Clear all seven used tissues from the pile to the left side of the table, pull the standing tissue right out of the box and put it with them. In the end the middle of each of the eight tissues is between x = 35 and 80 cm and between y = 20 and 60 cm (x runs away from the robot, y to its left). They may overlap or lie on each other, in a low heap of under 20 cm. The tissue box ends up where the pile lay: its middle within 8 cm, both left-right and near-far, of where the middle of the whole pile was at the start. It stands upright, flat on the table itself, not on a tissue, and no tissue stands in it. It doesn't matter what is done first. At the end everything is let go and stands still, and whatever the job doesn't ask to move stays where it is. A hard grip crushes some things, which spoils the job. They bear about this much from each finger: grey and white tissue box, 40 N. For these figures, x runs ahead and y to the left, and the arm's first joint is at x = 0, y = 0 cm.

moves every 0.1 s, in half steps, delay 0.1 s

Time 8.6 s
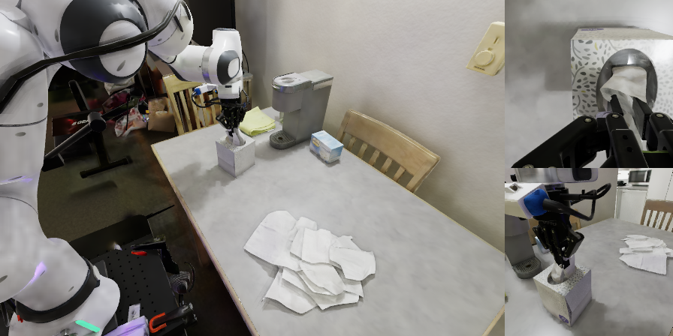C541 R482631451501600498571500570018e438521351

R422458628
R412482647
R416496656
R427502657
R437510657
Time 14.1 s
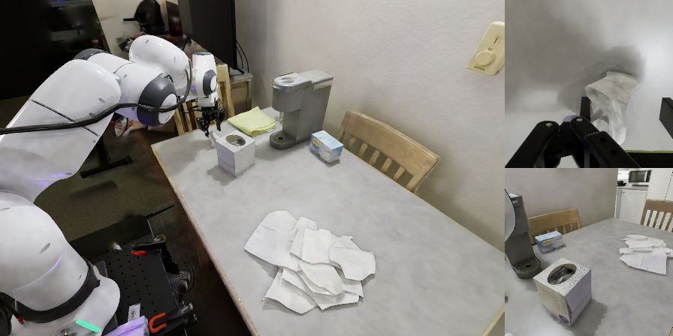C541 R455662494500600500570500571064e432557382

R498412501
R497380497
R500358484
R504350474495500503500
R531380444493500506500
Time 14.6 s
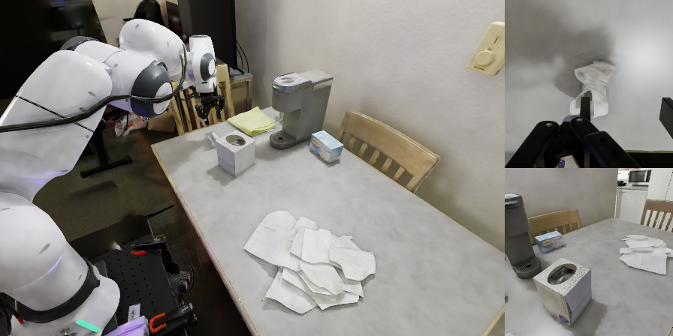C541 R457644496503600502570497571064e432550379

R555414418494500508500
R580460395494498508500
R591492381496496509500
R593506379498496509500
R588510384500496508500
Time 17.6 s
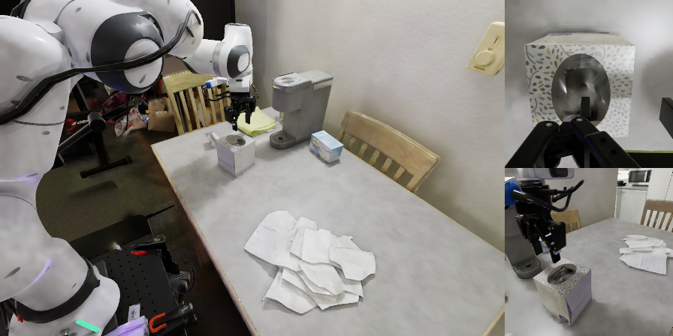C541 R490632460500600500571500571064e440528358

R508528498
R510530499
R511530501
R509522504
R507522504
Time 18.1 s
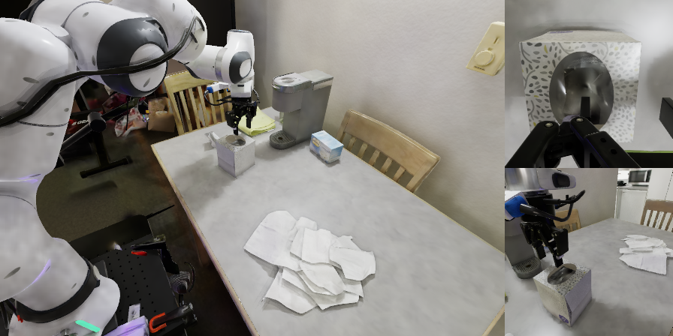C541 R490637459499600499571502570064e442529358

R505522505
R505526505
R505528503
R505530503
R505532503
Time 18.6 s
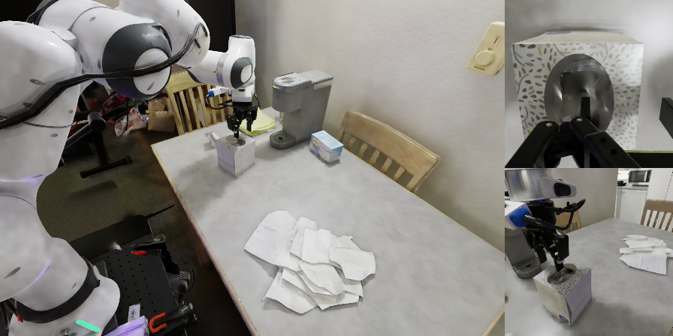C541 R491641459498600499571502570064e443531359

R505530503
R504528501
R504526501501496496500
R504524501501496496500
R504522501501496496500
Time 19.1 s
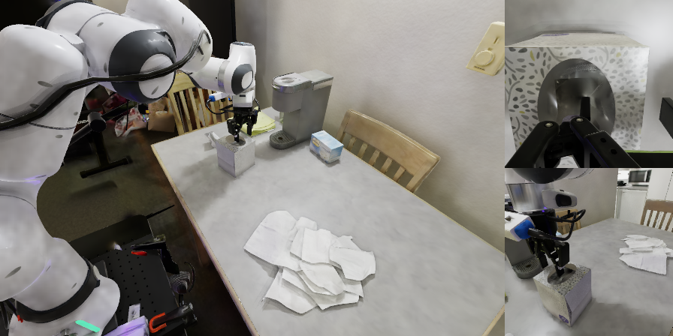C541 R491646460498600499571502570064e444533360

R504520499501496496500
R506514498501496496460
R506510498500498494460
R506506498500498494460
R504504499500498494460
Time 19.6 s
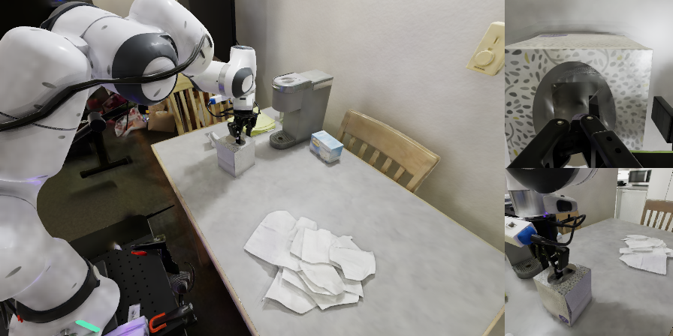C541 R491647460497600500571502571047e444534361

R503504497501498496460
R503504497499498496467
R503504495499498496474
R501504496499498496475
R501504496499500498475
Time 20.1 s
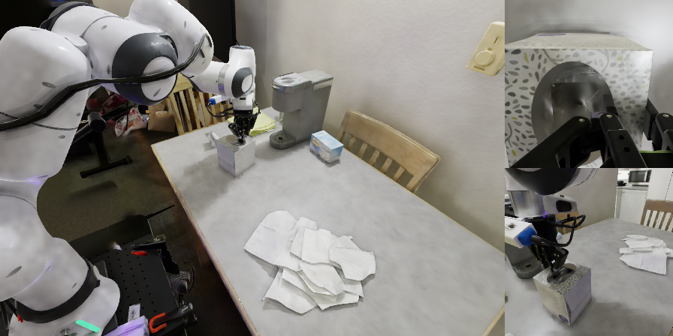C541 R491647460499600500570501571025e444534361

R501504496
R501504496
R501504496
R501504496
R501504496
R501504496
R501504496
R501504496
R501504496
R501504496
R501504496
R501504496
R501478496
R501450496
R501404496
R500362494
R509350463498496501490
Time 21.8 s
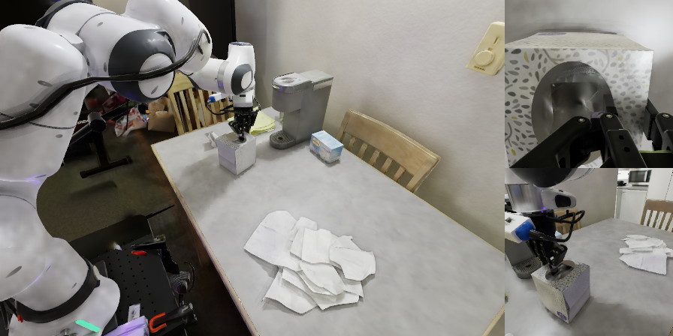C541 R492643461501600501570499572025e443532360

R516356436497492505490
R531402397498484507490
R542446365498478509490
R545478346498476509490
R544492344498474509490
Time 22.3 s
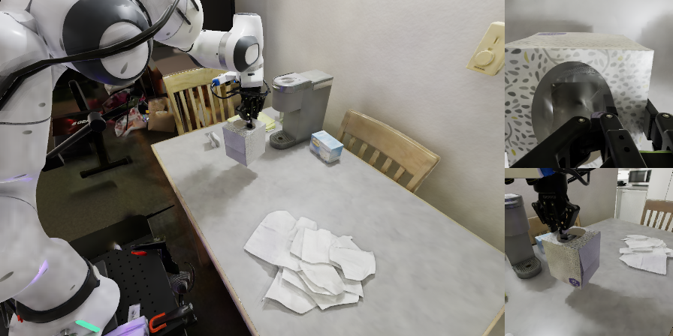C541 R502624448503600499564498577025e439521350

R542492351502474508490
R539488356503474505490
R540484358503474505490
R542482359503472505490
R544482358503472503490
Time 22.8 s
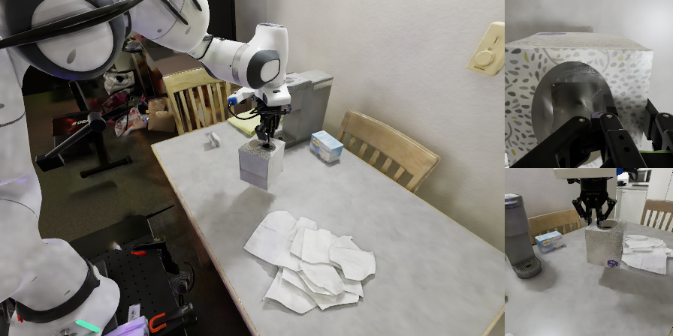C541 R515625419501600498551501586025e439514338

R547484362505472503490
R547486364505474503490
R548486366505474503490
R548484368505474503490
R551484369505472503490
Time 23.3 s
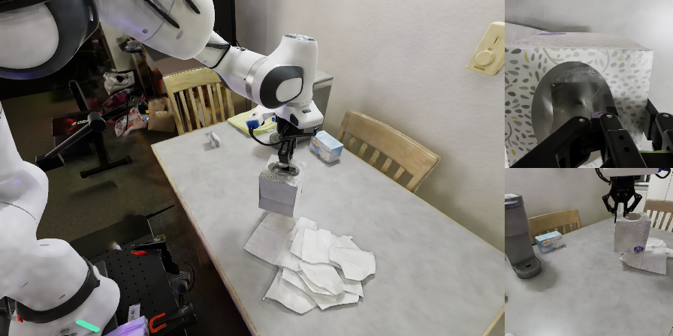C541 R527625391501600498536502593025e438511329

R551484371505472503490
R554486372505472503490
R554486374505472503490
R557488376507472502490
R559486377507472502490
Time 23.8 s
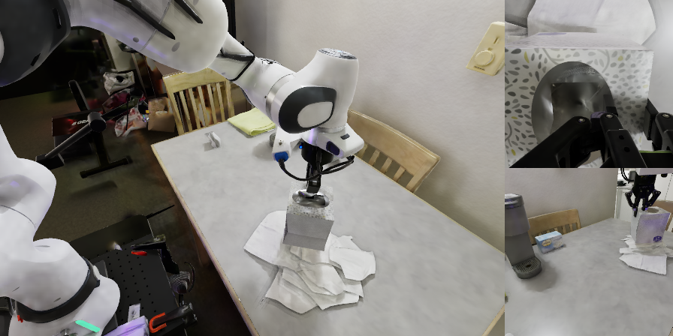C541 R540625364501600497519503598025e439510322

R564486380507474502490
R569488383507474502490
R573490384507472502490
R576494385507472504490
R578496385505472505490
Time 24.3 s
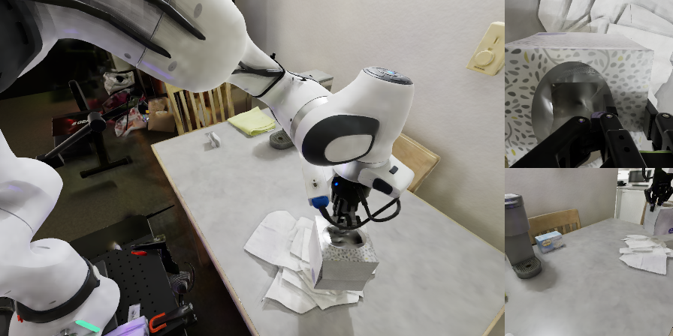C541 R551624336502600497503503600025e442511315

R578504385506474507490
R578510385506474507490
R577530389506480507490
R575546392508488506490
R568564410508494506490
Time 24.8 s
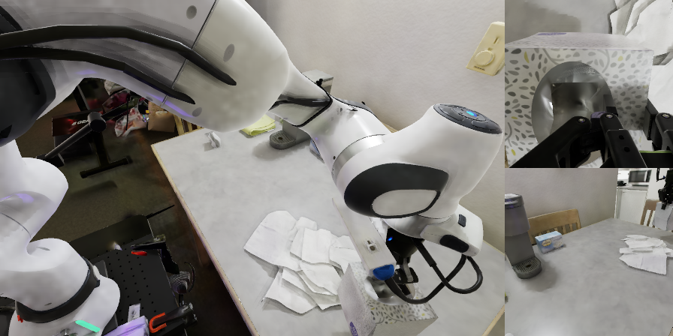C541 R563627310502600497489503599025e451517309

R561572426507496504490
R548578461507498504490
R538580488507498502490
R531562507506498500490
R526544512506498498490
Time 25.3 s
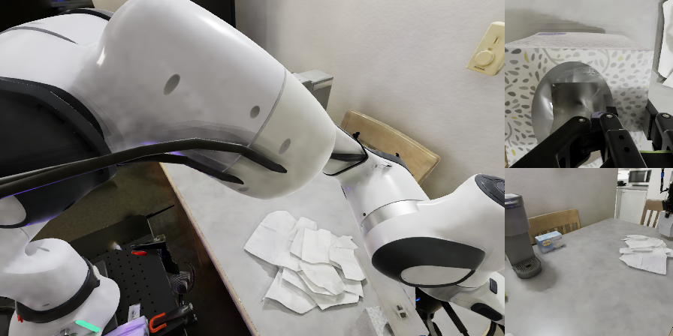C541 R570644297499600498487502599025e461527304

R521522511506498498490
R519510511
R517504510
R517506510
R517506510504498499535
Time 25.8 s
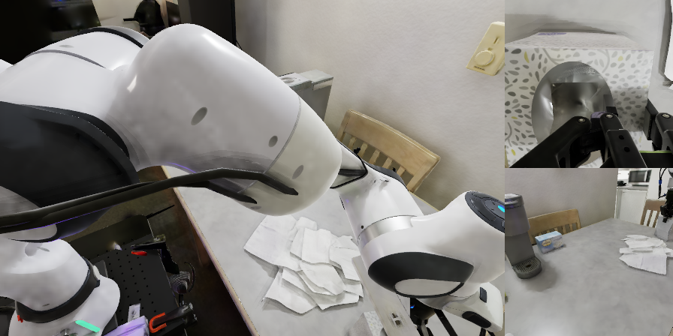C541 R570648297499600498487502599025e463530303

R517504510504498499535
R517504510504498499535
R517502510504498499526
R515500511504498499518
R515498511504498499509
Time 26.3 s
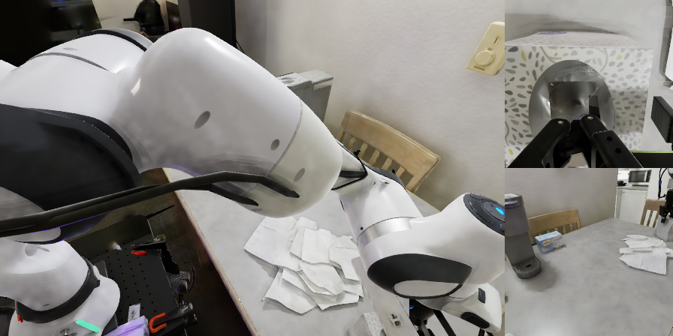C541 R571649297500600498487502599059e464530303

R513498509
R508498508
R503500505
hold
R496500501
